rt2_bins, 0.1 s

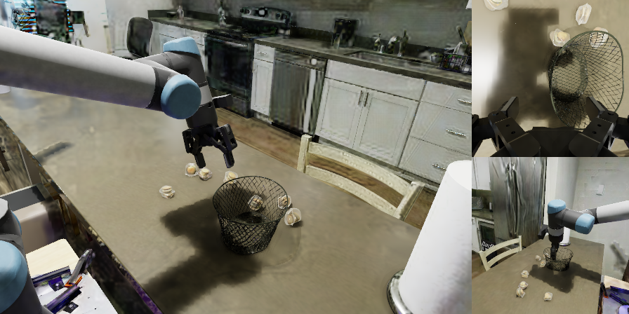R 487 -3 159, 8 -34 -94, 23 -91 35, 85. Camera 44 -527 562, 61 63 -48, 73 -68 4

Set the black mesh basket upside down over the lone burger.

0 128 128 127 128 128 128 11
